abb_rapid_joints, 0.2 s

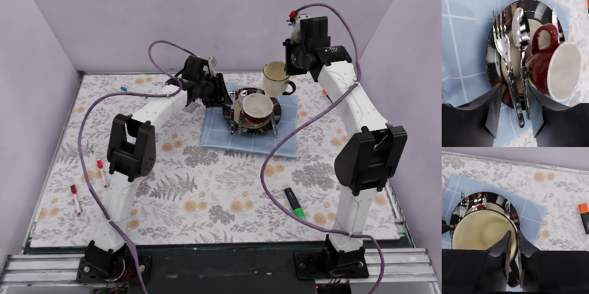R joints 10 117 118 -38 2 1, 550 -215 232, 78 9 -61, 14 -99 2, 8. L joints -24 142 123 -24 21 -32, 539 -20 82, 49 -60 -63, -20 -78 59, 34. Camera -101 15 831, 52 -2 -86, -2 -100 1
T_ROB_R: MoveAbsJ [9.6,117.4,117.5,-38.0,1.9,0.8], vmax, fine, tool0;
T_ROB_R: g_MoveTo 7.8;
T_ROB_L: MoveAbsJ [-24.3,142.2,123.5,-24.5,20.8,-31.7], vmax, fine, tool0;
T_ROB_L: g_MoveTo 34.4;

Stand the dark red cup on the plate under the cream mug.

T_ROB_R: MoveAbsJ [14.8,123.6,125.4,-45.6,9.2,3.8], vmax, fine, tool0;
T_ROB_R: g_MoveTo 0.0;
T_ROB_L: MoveAbsJ [-19.9,140.9,118.3,-21.0,34.5,-38.4], vmax, fine, tool0;
T_ROB_L: g_MoveTo 35.9;
